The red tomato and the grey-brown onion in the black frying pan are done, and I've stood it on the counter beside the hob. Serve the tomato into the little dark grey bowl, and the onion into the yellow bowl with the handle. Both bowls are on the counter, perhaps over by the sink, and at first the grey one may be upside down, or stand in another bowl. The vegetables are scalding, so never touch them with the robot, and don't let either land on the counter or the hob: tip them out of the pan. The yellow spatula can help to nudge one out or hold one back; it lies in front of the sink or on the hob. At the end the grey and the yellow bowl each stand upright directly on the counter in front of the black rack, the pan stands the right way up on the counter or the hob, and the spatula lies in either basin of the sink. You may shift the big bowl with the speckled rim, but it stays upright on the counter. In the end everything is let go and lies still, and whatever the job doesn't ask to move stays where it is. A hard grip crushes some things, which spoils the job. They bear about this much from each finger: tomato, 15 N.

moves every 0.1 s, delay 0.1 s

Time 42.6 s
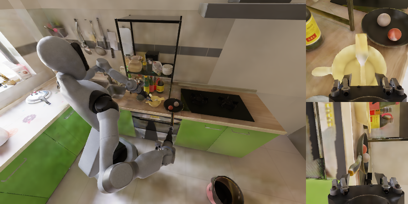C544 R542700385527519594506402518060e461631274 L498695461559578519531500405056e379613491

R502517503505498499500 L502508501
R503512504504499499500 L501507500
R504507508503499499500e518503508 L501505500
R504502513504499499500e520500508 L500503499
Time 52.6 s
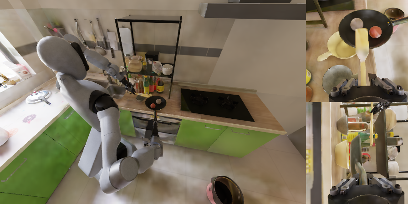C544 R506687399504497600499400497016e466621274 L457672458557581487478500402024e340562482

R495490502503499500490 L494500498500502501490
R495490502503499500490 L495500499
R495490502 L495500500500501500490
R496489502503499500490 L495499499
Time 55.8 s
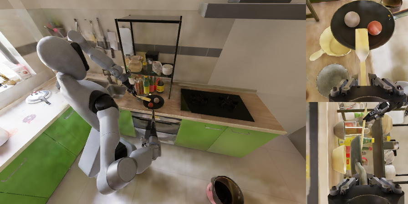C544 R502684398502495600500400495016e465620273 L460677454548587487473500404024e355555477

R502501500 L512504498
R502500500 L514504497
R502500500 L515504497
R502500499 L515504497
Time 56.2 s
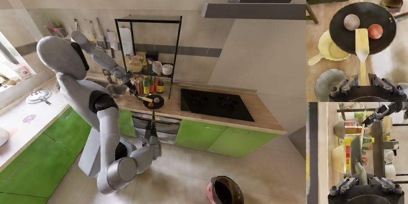C544 R502684398502495600500400495016e465620274 L465678453548587487473500404024e360556477

L511503497
R501494500497500500490 L506501499501500501490
R500489501494500500490 L503499502501501502490
R499485501493500500490 L503498502e501503502
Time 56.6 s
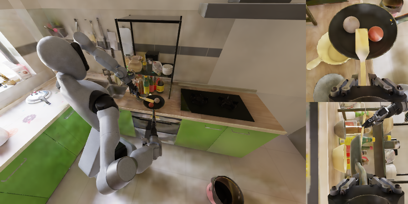C544 R503683398502498600500400498016e464618273 L468679452546588487473500404024e364557477

R498488500495500500490 L503498503e499503503
R499488501495500500490 L502499502500502500490
R499488501493500500490 L501499503
R499486502493500500490 L501499503500502501490
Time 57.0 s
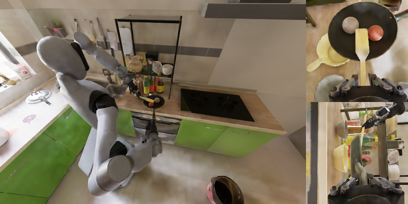C544 R503678399502506600500400506016e460611272 L469678453546588486470500404024e365557477

R499488502495500500490 L501500502
R499488502494500500490 L501500503500502500490
R499488502493500500490e481493496 L501500502499503500490
R499486502493500500490e479496496 L501500502499503500490
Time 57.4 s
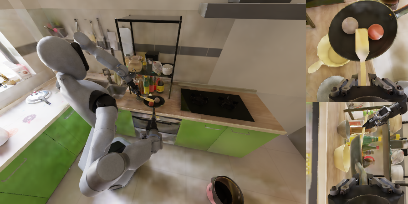C544 R503673400502515599500401515016e456605271 L469677453545588485467500406024e364557477

R500487503495500499490 L501500503
R500487504495500499490 L501500503500502499490
R499488504493500500490 L500501502499503499490
R500486504493500500490e486498498 L500501502499503499490
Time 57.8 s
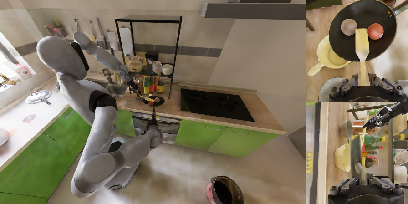C544 R503669401502523597500403523016e451602270 L470677454545587483463500407024e364557477

R499489503495499500490e486507497
R501488504495500500490 L500500501499502499490
R501486505494500500490 L500500502499503498490
R500486505493500499490e493500499 L500501503499503498490
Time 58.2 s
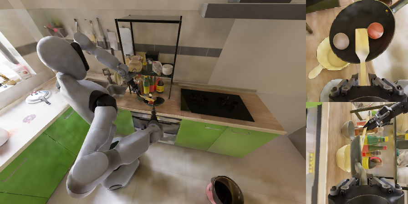C544 R503664403502532595501405532016e447601270 L470676455546586480460501408024e363558478

R500490503494500499490e491510498 L500502501
R501489504495500499490 L500501502499501499490
R502487506494500500490 L500500502499502498490
R501488506493500500490e503504500 L500501502499502497490
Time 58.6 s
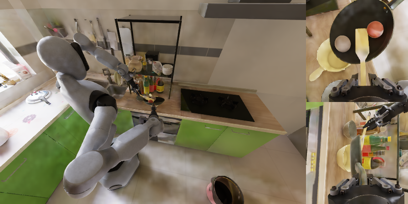C544 R503659405502539592500408539016e446601269 L470676456548585478457501410024e361559479

R501492504494500500490e500515498 L500502501e494509507
R502489505495500499490 L499502501499500499490e493509507
R502488507494500499490 L500501500499501498490
R501489507492500499490e513506502 L500501501500501497490
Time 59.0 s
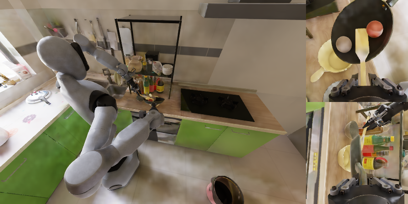C544 R503655407502547588501412547016e448603270 L470676457550583477456502410024e359562482

R501493504493500500490e511517500
R503490506495500499490 L499502501500500498490
R504488508495501499490 L500501501
R503489508493501500490e524510505 L499502501499501498490
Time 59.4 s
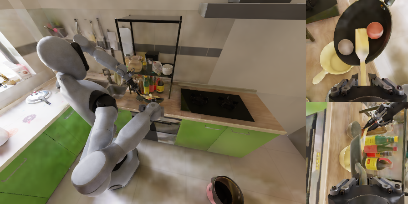C544 R502651410501555584501416555016e454605270 L470676458553582477455504411024e357563482

R502492505494500500490e522518505 L499502500
R503490506495500499490 L499502501499500498490
R506489507494501499490 L500502501500500497490
R506490508492500499490e534507512 L499502501500500497490
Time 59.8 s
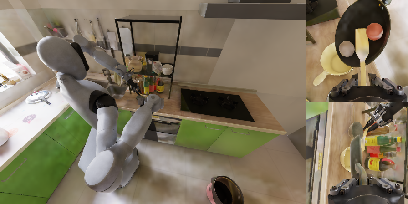C544 R502648413501562579501421562016e463608273 L470676458555580476454505411024e355564483

R505492506494500499490e529511511 L498502500
R505490507495501499490 L499502501500500498490
R506489508494501500490 L500502501500500497490
R506490509493501500490 L499503501
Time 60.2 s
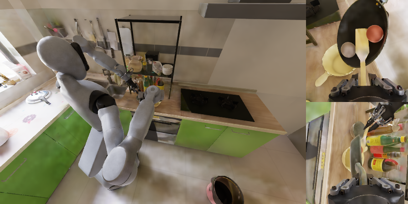C544 R502644417501568573501427568016e475610278 L470676459558578476454507411024e353565484

R507492506494501499490e529505517 L499502501500500498490
R507493506494501499490e530506520 L500502501
R506491509494501500490 L499502501500499497490
R505489511493501500490 L500502502500499497490
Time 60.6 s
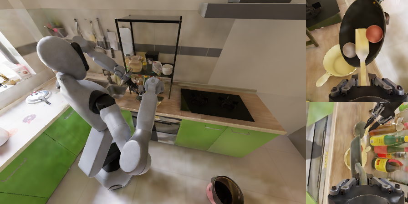C544 R502642420501575566501434575016e488611286 L470676460561576476454509411024e352566485

R506491508495501499490 L499503501
R506493508494501499490 L500502501500500498490
R507493508493501500490 L500501501500500497490
R506492511493500500490 L499503502500499497490
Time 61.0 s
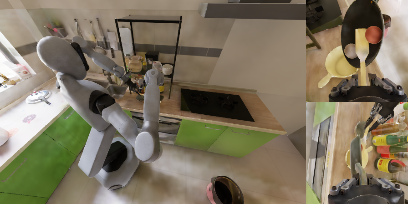C544 R501639424500580560501440580016e500611296 L470676460564573477455511411024e350567486

R507493508495501499490 L499502501
R507494509494502499490 L499502500500500498490
R508495510498502500490 L500502501500500497490
R507497507 L499503500
